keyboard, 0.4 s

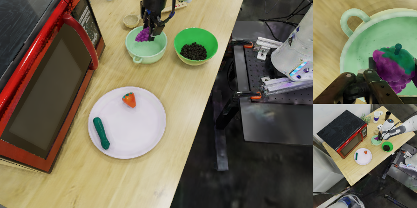R -30 567 577, -16 98 -9, 43 -1 -90, 44. Camera 637, 0 89 45, 100 0 0

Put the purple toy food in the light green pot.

> f16 x40
